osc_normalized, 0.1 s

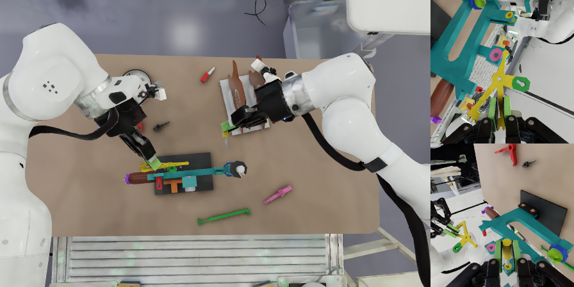R 584 -73 235, -31 79 -52, 0 -55 -84, 12. L 491 111 290, -67 -51 -54, -26 -52 81, 7. Camera 476 10 1020, 8 -6 -99, 0 -100 6

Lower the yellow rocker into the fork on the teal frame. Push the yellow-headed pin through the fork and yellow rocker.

[-0.039, 0.033, -0.019, 0.029, -0.009, 0.026, 1.00, -0.012, -0.088, 0.005, 0.004, 0.083, 0.018, 1.00]
